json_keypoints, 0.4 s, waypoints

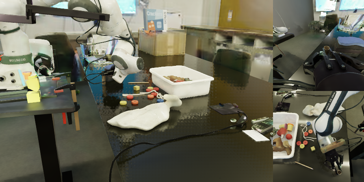R 439 288 80, -44 84 -33, 89 46 0, 23. Camera 195 -1127 463, 30 90 -33, 95 -31 0
{"arm": {"points": [491.1, 188.0, 119.7, 419.5, 278.3, 80.0, 457.7, 298.2, 79.8]}}

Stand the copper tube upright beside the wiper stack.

{"arm": {"points": [493.1, 188.0, 119.0, 432.8, 283.8, 78.0, 450.6, 292.9, 78.0]}}
